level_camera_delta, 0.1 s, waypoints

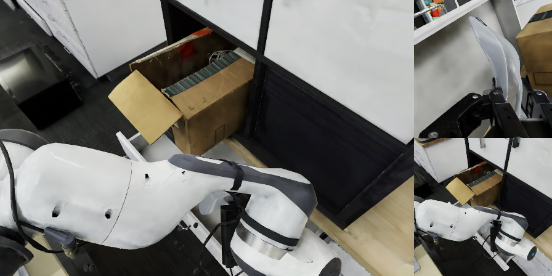R 40 708 305, -41 60 68, 0 -75 66, 26. Camera 815, -2 82 57, 100 3 0

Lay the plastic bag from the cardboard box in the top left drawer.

R505563522502518520474
